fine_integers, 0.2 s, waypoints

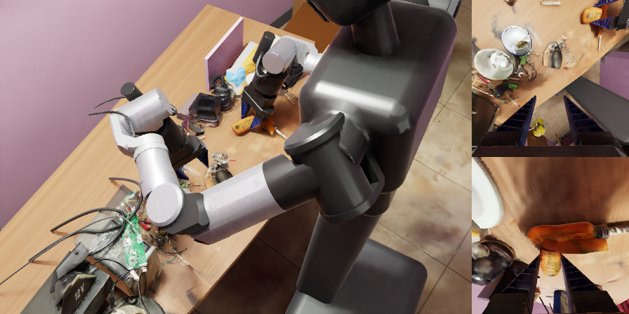R 346 -192 18, 20 19 -96, -90 41 -10, 41. L 332 127 180, -24 -28 -93, -55 -75 37, 59. Camera -73 654 1218, 27 -49 -83, -88 -48 0
34583,-19182,1784,-15652,23975,789,4124,33230,12694,18014,26467,-8716,-2039,5904

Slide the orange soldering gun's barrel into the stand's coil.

34584,-19181,1785,-15660,23956,776,0,33232,12691,18006,26474,-8720,-2036,5998
